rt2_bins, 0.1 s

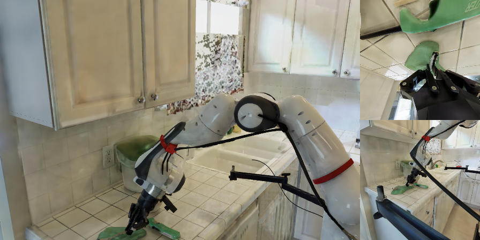R 679 208 39, 28 49 -82, -91 41 -7, 16. Camera -83 863 736, 60 -76 -25, -79 -62 0

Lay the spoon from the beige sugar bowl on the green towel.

0 128 128 128 128 128 128 163
